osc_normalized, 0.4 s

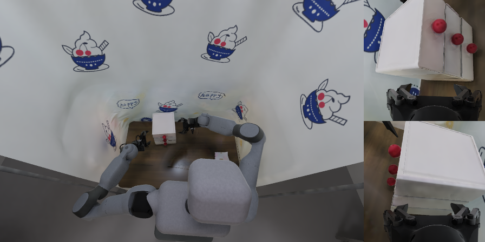R 567 108 174, 14 62 -77, 95 15 29, 89. L 474 333 173, 70 -24 -67, -72 -16 -68, 89. Camera -10 60 1362, 47 2 -88, 6 -100 2

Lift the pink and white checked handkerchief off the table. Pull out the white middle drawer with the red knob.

[-0.229, -0.633, -0.056, -0.206, 0.119, -0.025, -0.82, -0.236, 0.036, -0.018, -0.417, -0.017, 0.385, -0.80]
